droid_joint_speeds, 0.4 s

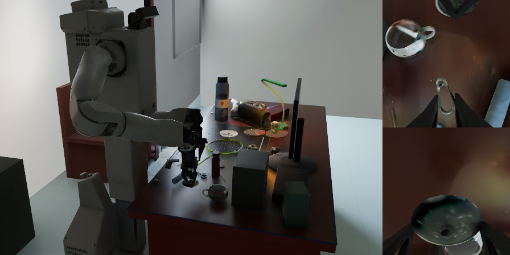R joints -60 -63 93 113 58 42 53, 448 -233 105, 11 3 -99, -28 96 0, 73. L joints -9 2 -21 -115 -54 32 75, 414 -63 132, 24 -62 -75, -96 -24 -11, 18. Camera 963 -1655 905, -32 88 -34, 94 34 0

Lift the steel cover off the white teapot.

[0.08, -0.10, 0.03, 0.08, 0.01, -0.16, 0.01, 0.23, 0.39, -0.02, -0.22, 0.36, -0.11, 0.08, -0.04, 0.93]
